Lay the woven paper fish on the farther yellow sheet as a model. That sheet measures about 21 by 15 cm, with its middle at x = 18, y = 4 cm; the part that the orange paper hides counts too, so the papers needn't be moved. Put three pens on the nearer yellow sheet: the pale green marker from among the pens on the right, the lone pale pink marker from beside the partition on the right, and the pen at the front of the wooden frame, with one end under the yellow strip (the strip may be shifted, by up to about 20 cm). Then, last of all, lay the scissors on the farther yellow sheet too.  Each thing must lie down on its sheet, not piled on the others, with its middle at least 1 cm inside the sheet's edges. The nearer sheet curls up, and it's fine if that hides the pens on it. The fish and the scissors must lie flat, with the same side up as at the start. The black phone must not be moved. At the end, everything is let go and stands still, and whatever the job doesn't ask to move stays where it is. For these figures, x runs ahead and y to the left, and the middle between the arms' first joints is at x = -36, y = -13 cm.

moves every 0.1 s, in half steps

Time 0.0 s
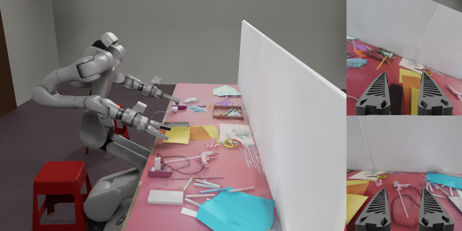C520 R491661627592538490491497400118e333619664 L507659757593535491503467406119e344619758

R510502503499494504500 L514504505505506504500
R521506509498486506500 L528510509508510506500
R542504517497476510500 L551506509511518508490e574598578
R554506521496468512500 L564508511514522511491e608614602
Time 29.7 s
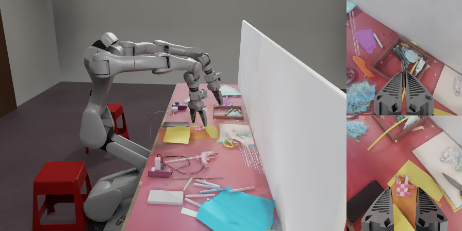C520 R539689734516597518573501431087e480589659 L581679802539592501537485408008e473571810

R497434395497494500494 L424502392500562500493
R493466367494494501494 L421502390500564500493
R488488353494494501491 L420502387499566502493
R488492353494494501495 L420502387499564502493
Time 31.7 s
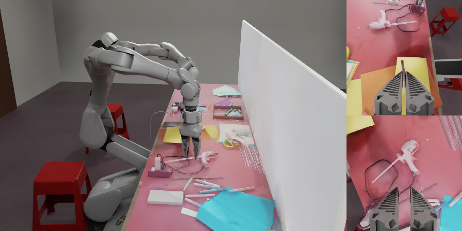C520 R517682600502600502590499456038e441571579 L513689701484592465401486509008e486574794

R478494370499494502492 L495558496
R479494369498494503495 L496538499
R488506383497494500494 L500518500500500500518
R490526397497494500500 L500510500500500500518
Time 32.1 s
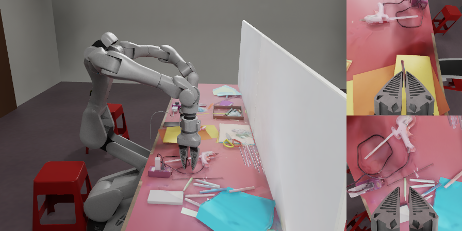C520 R513683575500600500592500460029e432574576 L513695701483592465401485509015e487578793

R491538443 L500504500500500500516
R492546481
R496530499
R499510504
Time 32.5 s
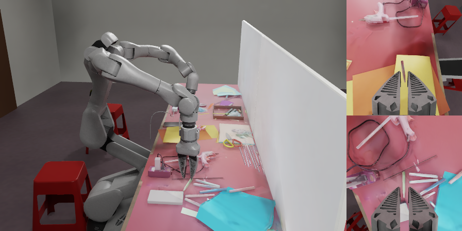C520 R512690570499600499592500461028e432577576 L513695701483592465401485509024e487578793

R504500505
R502500504
hold
R502500504
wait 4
R495512494 L500478500
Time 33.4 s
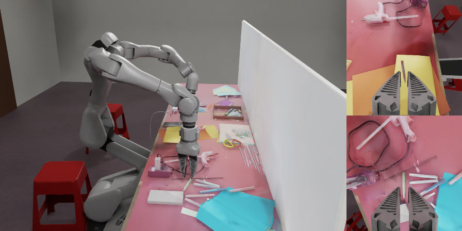C520 R512690570500600500592500461028e432577576 L513695701483592465401486509024e486577794

R492524487 L500454500
R488534486 L515422526498496499505
R487538488 L529406555497494498505
R490532493 L550430590495488494512
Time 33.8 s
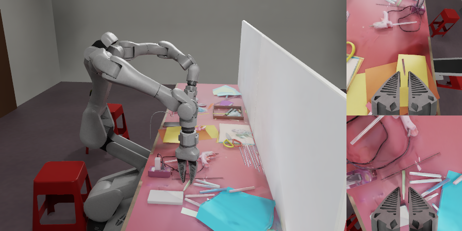C520 R511696568500600500592500461028e432579576 L516682708485592464401487506029e482571800

R492524497 L563462613494484491510
R497514500 L565482627493480492514e428508578
R500510500 L565484627490482493510e428512568
R501508498 L556496631491482496513
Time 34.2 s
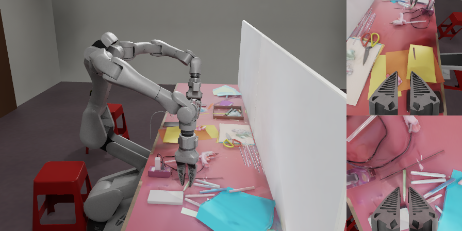C520 R510698568500600500592500461028e433580576 L530678732496591458400493496045e469571813

R500506500 L558494629494482495509
R500504500500500500489e506490502 L562490627492482494513
R500504500500500500489e506490502 L562488627492482494510
R500500500 L500500500500500500506
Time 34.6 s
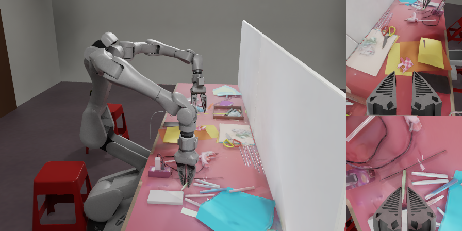C520 R510700569499600500592501461015e433579576 L540676753503589454401496485059e461571819

R500500500500500500507 L500500500500500500500
R498498499500500500507 L502496504
R498496499500500500505 L511496526
hold
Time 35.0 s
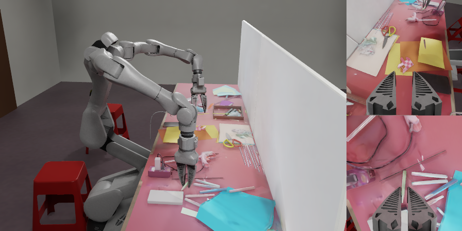C520 R510700569500600500592500461020e433579576 L541676753504589454401497485059e461571819

hold
hold
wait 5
R500500500500500500480
R500500500500500500480
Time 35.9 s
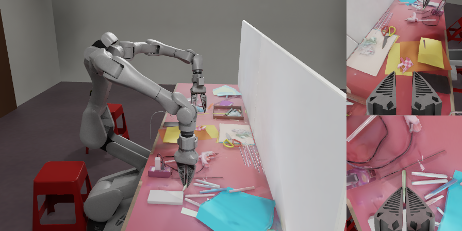C520 R510699569500600500592500461008e433579576 L540676753503589454401496486059e461571819

R500500500500500500493
R500500500500500500493
R500500500500500500493
R500486500
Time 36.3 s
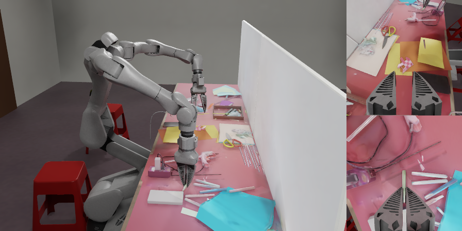C520 R510699569499600500592501462008e433578576 L540676753503589454401496486059e461571819

R499470502
R502442511
R503422520
R507430518
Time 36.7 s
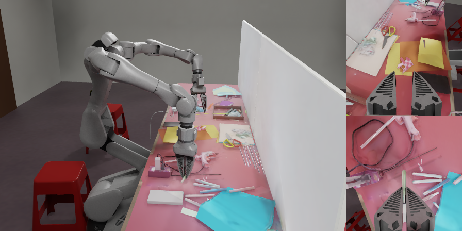C520 R509688571499600500592501462008e430575576 L540676753503589454401496486059e461571819

R509450512
R505476504
R504490501e504486501
Re504490501
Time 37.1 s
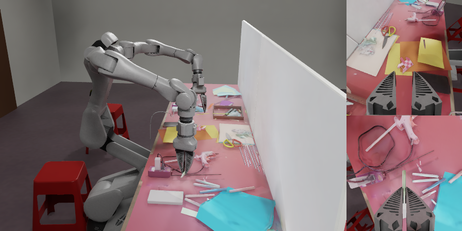C520 R508684572499600500592501461008e429573575 L540676753503589454401496486059e461571819

R509494502
R508496503
R508496503
R504498501
